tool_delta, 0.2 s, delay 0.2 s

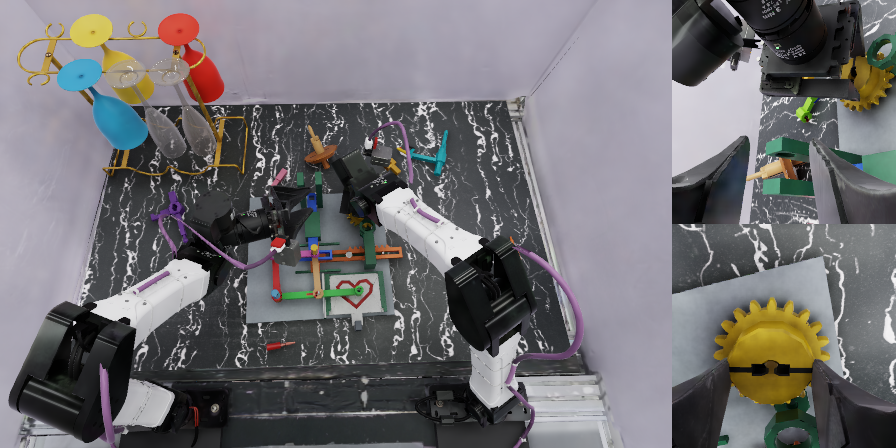R 79 789 356, 9 86 51, 98 1 -19, 56. L -48 659 307, 94 13 32, 8 82 -56, 44. Camera 839, 1 93 37, 100 -1 0

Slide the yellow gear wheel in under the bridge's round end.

R483507490499499501459 L500500500500500500501
